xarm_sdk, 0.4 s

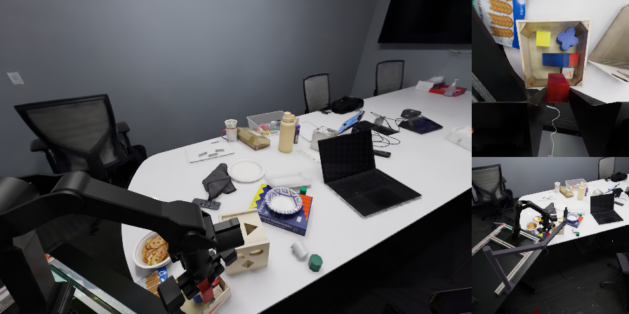R 205 -226 128, 0 1 -100, 90 -44 0, 26. Camera 32 -416 667, 76 37 -54, 41 -91 -4
arm.set_servo_cartesian([205.3, -226.1, 127.8, -179.7, -0.3, 64.2])
arm.set_gripper_position(261)

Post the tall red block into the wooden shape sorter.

arm.set_servo_cartesian([273.4, -235.4, 211.6, -179.9, -0.5, 50.7])
arm.set_gripper_position(221)
